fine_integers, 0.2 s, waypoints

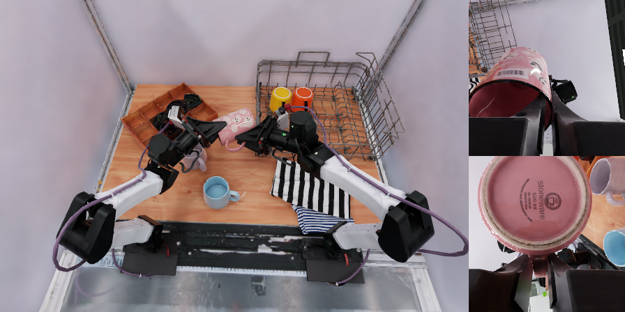R 256 13 286, 44 87 -21, -2 -23 -97, 15. L 284 70 320, 67 -70 25, -22 14 97, 6. Camera -199 11 928, 52 3 -85, 4 -100 -1
25623,1338,28613,-17683,3438,-3939,1458,28398,6972,31985,12658,4644,6976,622

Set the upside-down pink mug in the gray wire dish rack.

25866,1288,28918,-17582,3558,-4123,0,28240,6963,32044,12635,4556,6909,0
